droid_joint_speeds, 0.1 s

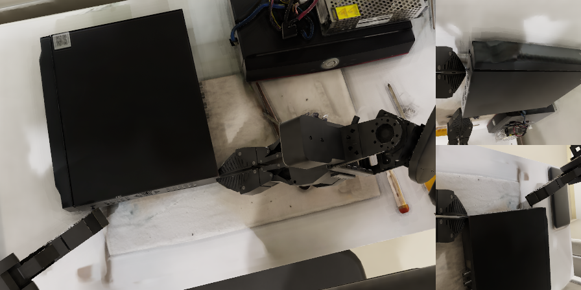R joints 4 -51 31 -138 -13 43 40, 272 -21 39, 8 73 -68, 99 -12 -2, 3. L joints -5 94 -72 -132 112 -13 -15, 251 171 39, 44 -74 -51, 2 -56 83, 0. Camera 149 23 783, 22 -5 -97, -22 -98 0

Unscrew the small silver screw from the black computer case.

[0.00, 0.00, 0.00, 0.00, 0.00, 0.00, 0.00, 1.00, -0.01, 0.03, 0.01, -0.01, 0.05, 0.03, -0.03, 0.87]
